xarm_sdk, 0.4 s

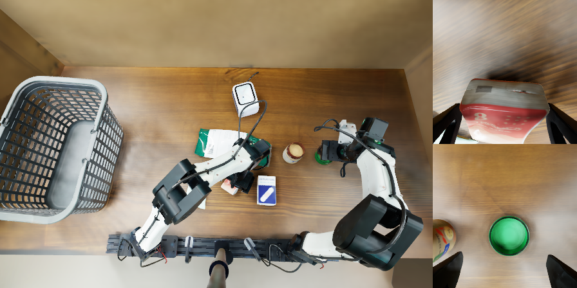R 333 -392 96, 33 -2 -94, -6 -100 0, 89. L 222 -36 21, -19 11 -97, -48 -88 -1, 81. Camera 55 7 898, 35 2 -94, 3 -100 -1
right.set_servo_cartesian([333.2, -392.0, 95.7, -179.9, -19.5, -3.4])
right.set_gripper_position(744)
left.set_servo_cartesian([222.3, -35.9, 21.0, -179.6, 12.9, -28.7])
left.set_gripper_position(674)

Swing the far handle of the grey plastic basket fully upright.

right.set_servo_cartesian([333.1, -392.1, 95.5, -180.0, -19.6, -3.3])
right.set_gripper_position(746)
left.set_servo_cartesian([228.6, -32.8, 86.0, -178.8, 12.1, -27.5])
left.set_gripper_position(682)
